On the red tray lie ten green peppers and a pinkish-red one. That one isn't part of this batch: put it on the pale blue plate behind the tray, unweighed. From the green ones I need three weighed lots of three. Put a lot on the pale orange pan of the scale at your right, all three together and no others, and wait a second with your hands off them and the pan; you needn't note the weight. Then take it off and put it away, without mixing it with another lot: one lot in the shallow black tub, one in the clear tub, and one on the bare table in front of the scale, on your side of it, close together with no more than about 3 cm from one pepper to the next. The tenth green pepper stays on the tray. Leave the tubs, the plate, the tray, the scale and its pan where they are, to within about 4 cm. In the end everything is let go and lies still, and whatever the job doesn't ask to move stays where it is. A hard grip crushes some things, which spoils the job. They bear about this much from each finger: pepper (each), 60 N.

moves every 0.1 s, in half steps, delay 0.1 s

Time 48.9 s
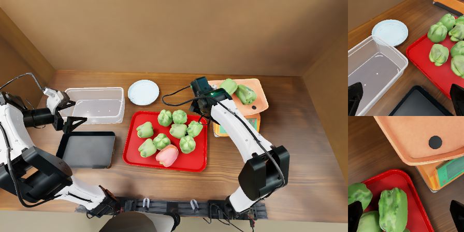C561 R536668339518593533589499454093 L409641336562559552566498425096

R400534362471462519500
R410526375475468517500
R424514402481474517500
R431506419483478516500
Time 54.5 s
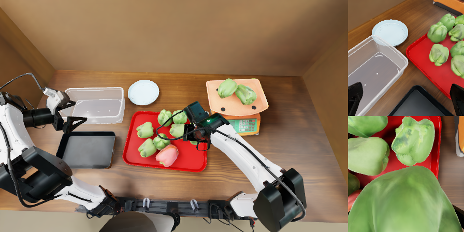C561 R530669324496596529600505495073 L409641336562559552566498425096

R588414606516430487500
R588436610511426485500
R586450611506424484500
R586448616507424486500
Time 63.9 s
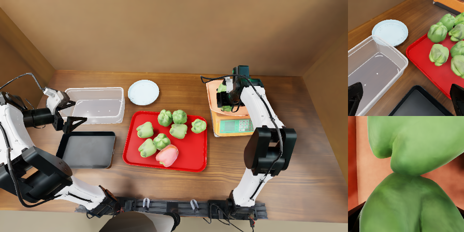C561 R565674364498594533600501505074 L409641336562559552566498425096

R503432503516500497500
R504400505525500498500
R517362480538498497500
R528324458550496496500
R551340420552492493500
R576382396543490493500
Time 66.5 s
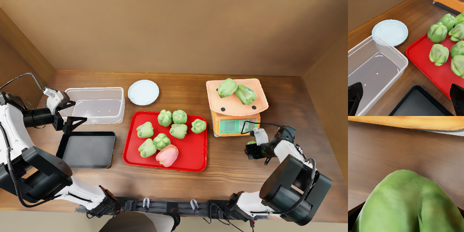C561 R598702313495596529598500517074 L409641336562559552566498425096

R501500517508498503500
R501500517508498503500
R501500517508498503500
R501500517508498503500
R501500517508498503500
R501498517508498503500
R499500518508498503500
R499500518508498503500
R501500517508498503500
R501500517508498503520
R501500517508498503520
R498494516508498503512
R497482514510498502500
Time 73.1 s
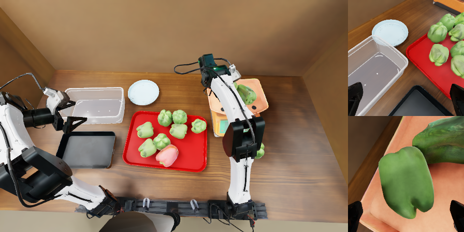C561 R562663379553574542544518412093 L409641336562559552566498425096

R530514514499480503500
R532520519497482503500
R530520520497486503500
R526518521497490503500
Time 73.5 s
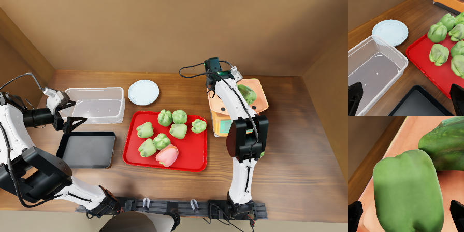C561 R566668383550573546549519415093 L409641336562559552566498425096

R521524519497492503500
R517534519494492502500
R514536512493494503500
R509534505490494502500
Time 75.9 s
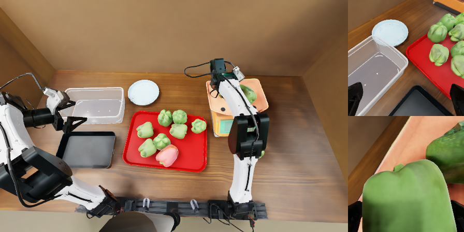C561 R570673386548575546552518417088 L409641336562559552566498425096

R500494504503500501488
R499494503503500501488
R497494503503500501488
R497494503503500501488
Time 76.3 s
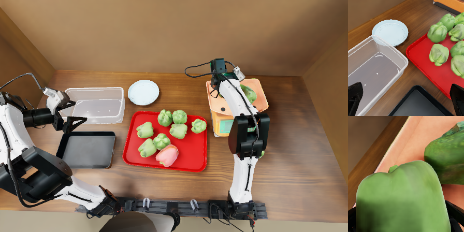C561 R570673386548575545552518416075 L409641336562559552566498425096

R497494503503500501488
R497494503503500501494
R497496503503500501494
R498478501506500500494
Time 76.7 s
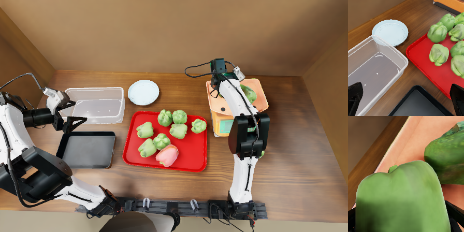C561 R570673386548575546552518416074 L409641336562559552566498425096

R497460499509500501504
R498432496514500498500
R500400494521500498500
R502352488533500497500
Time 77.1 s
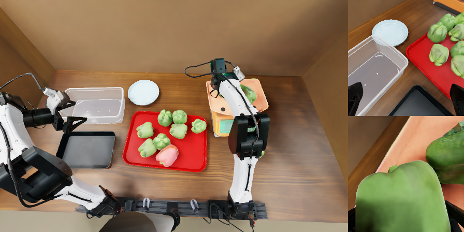C561 R570672386547575546552519417074 L409641336562559552566498425096

R504306483544502497500
R505290461550504496500
R508300438550506494500
R510362411537506491500
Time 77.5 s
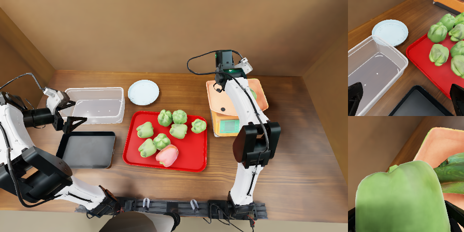C561 R570646384547563562551539423074 L409641336562559552566498425096

R509422394525508492500
R509488379511506491500
R511522372508508492500
R512542358504508494500
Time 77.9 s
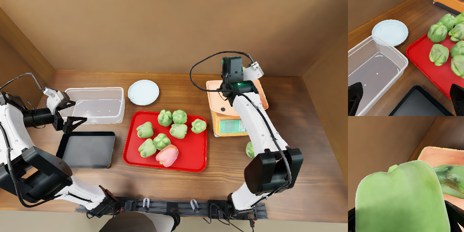C561 R571642368549555568551545427074 L409641336562559552566498425096

R513550351502508495500
R513554347500510496500
R514556349498510496500
R514564353498510494500
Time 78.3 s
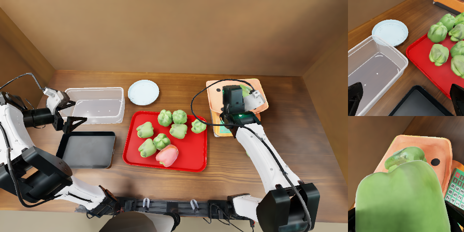C561 R572653344550558565550542424074 L409641336562559552566498425096

R515572357496510495500
R517590365490510496500
R518604373486512497500
R518618399484510498500
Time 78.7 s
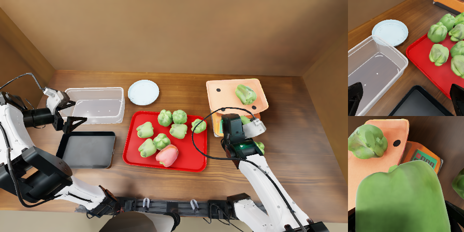C561 R574668322551562560549536420074 L409641336562559552566498425096

R517624421482510499500
R511610450482508499500
R508600466480506500500
R505584476481504501500
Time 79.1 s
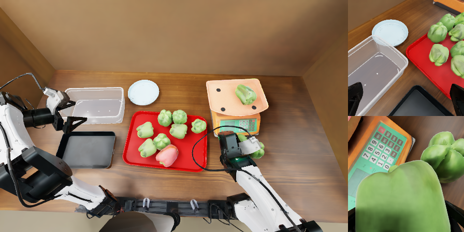C561 R575687313552568551546528416074 L409641336562559552566498425096

R505572476481502501500
R506556482485502500500
R507548491487504499500
R507540491488504498500
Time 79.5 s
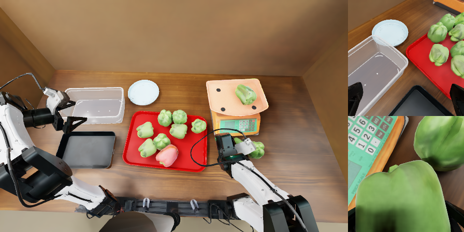C561 R574696313550573546546522414074 L409641336562559552566498425096

R509532490490504498500
R509516492
R509508492
R509504492
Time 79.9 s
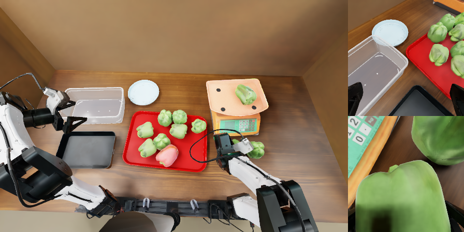C561 R574700313550575543546519413074 L409641336562559552566498425096

R509502492
R509502492
R509502492
R509502492
R509502490
R507502491
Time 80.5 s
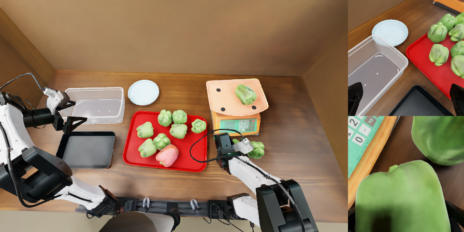C561 R574700313550575543545519413074 L409641336562559552566498425096

R508500492
R504500494
R503500497
hold
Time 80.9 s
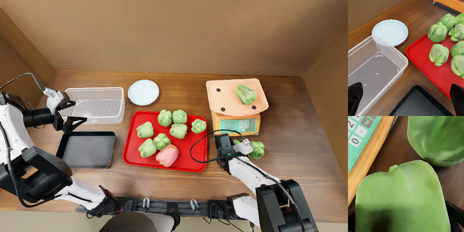C561 R575700312552575542544519412074 L409641336562559552566498425096

hold
R501500497500498500520
R499500498500498500520
R498500501501498502512
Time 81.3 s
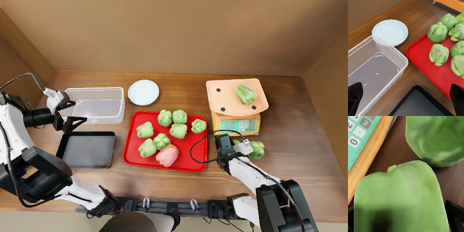C561 R575700312552574542544518412093 L409641336562559552566498425096

R497500503
R497500503
R496500502
R492480506504498500500
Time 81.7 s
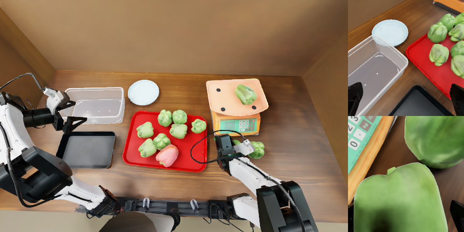C561 R575700312552574542544519412093 L409641336562559552566498425096

R490458513511498500500
R488422512519498499500
R485392515529500496500
R488354529526484494500
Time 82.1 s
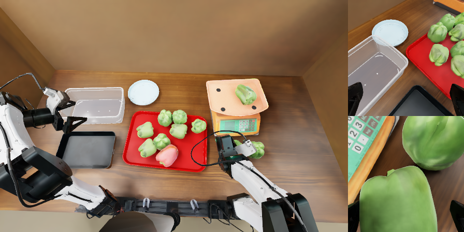C561 R575692310552572546546521414093 L409641336562559552566498425096

R497332538517470493500
R510326561501448487500
R516336578487432484500
R517354593475416478500
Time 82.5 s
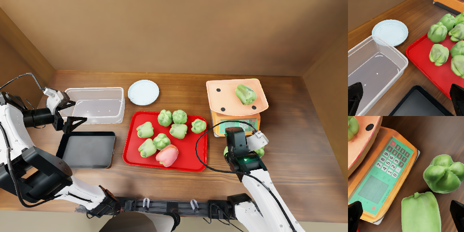C561 R579665317549566557558525422093 L409641336562559552566498425096

R511366602473406477500
R507370610474400474500
R504370613480396474500
R507382619487398475500
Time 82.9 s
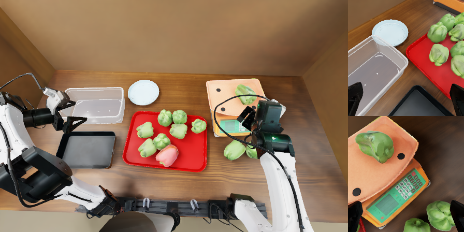C561 R586643332534570563585506448093 L409641336562559552566498425096

R509396620492402475500
R507438614488414481500
R503472605486424488500
R501514589482432494500
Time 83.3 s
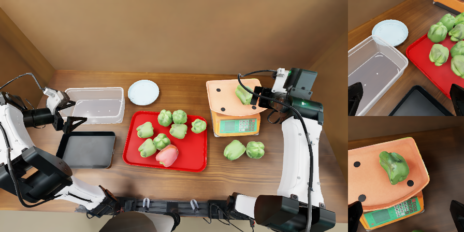C561 R592632348516574565598493483093 L409641336562559552566498425096

R500540578482436499500
R497554564481438501500
R496556556483442505500
R494548548488448507500
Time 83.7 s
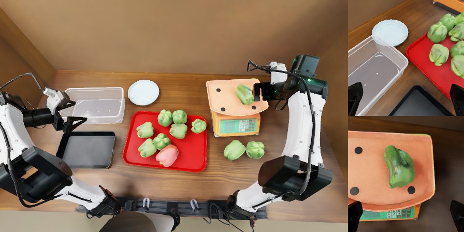C561 R595643357500584554599493511093 L409641336562559552566498425096

R493540544492454508500
R490534539497460508500
R491530534499464509500
R490528528498468512500
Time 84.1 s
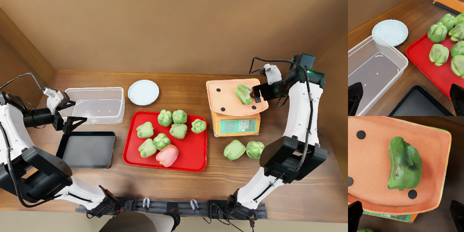C561 R596650361489588547595496530093 L409641336562559552566498425096

R490526524498472512500
R488516523502480510500
R486506519506486508500
R487496514506490508500
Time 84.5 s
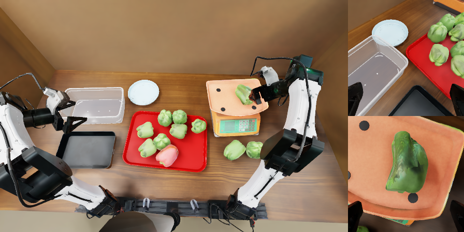C561 R596654362484589543592498539093 L409641336562559552566498425096

R487496514506492508500
R488496514506494508500
R488496514504496509500
R492498512503496507500
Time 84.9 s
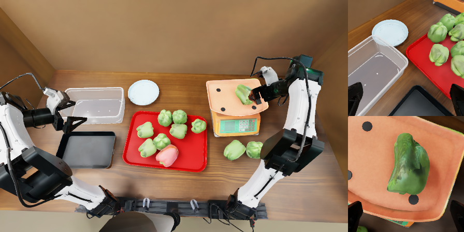C561 R596653363482588544591499541093 L409641336562559552566498425096

R494500507500498506500
R495504504
R498502501
hold
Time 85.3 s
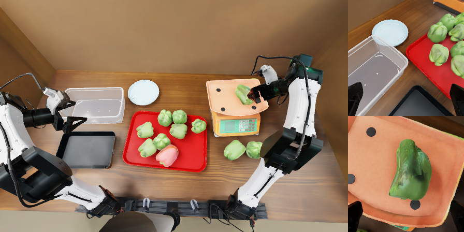C561 R595654364479587544591501542094 L409641336562559552566498425096

hold
hold
R497518508500508500500
R493536514500516500500
R487560521496524502500
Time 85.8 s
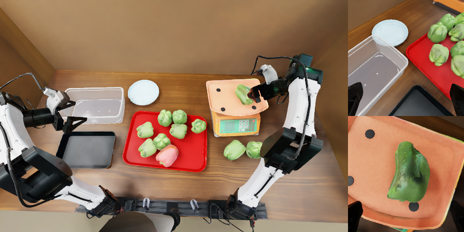C561 R596655367480586547592499540094 L409641336562559552566498425096

R483568516492528501500
R479558522495526498500
R478560520495524498500
R485556517493518499500
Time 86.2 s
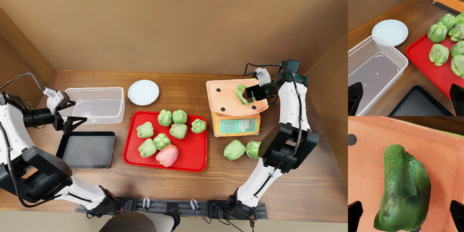C561 R594666373485585550596500530094 L409641336562559552566498425096

R488556514491512499500
R491556515493508499500
R491560515491506499500
R489548505490504498500
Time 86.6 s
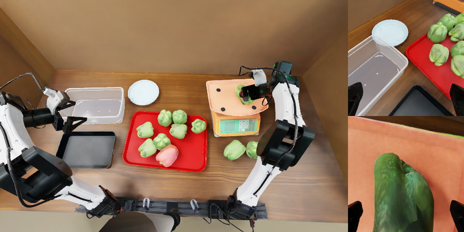C561 R594670376486585550597501526094 L409641336562559552566498425096

R490536498490504498500
R492522497494502496500
R492516497497502497500
R492518497497502497494
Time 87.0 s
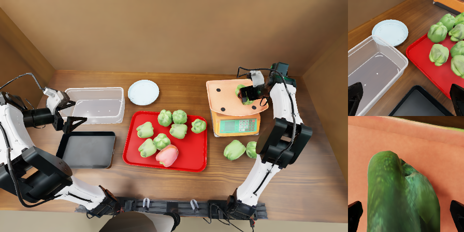C561 R594673377486586549597501525094 L409641336562559552566498425096

R492518497495502498494
R491516493495502498488
R496510495495502498488
R500508494497502499488
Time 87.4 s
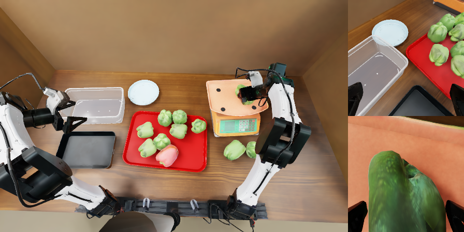C561 R592675376487587547597501525078 L409641336562559552566498425096

R502500499499500498488
R501500497500500500488
R502498499500500500488
R502498499500500500488
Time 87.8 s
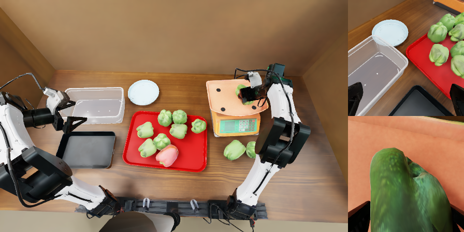C561 R592675376487587547597501525071 L409641336562559552566498425096

R502498499500500500494
R502498499500500500494
R503480497504500498494
R503462497507500497504
